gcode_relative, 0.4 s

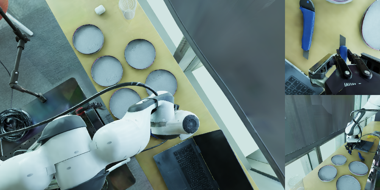R 639 -86 39, -6 17 -98, 73 68 7, 28. Camera 500 -61 1185, 7 12 -99, 87 -49 0

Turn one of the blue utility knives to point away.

G91 G1 X-1.9 Y4.0 Z-7.6 A0.0 B2.4 C-10.2 S0.0
